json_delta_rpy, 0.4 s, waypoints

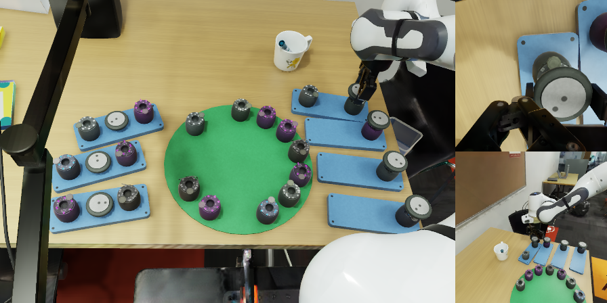R 678 -258 87, -2 -1 -100, -97 26 1, 62. Camera -12 202 877, 53 -10 -84, -5 -100 9

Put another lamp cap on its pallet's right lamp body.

{"arm": {"position": {"x": 1.8, "y": -6.5, "z": -10.6}, "rotation": {"roll": 0.3, "pitch": -0.8, "yaw": 1.0}, "grip": 0.25}}
